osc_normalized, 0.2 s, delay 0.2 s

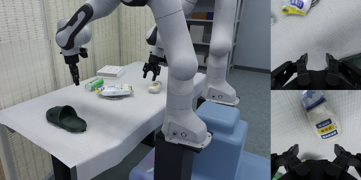R 391 -112 85, 6 37 -93, -95 30 5, 85. L 586 329 151, -5 -7 -100, -88 47 1, 45. Camera -375 1088 573, 55 -75 -37, -81 -59 0

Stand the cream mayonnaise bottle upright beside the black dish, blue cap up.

[-0.017, -0.117, -0.019, 0.068, -0.016, 0.134, -1.00, -0.043, 0.148, 0.053, 0.034, -0.017, -0.005, -0.05]
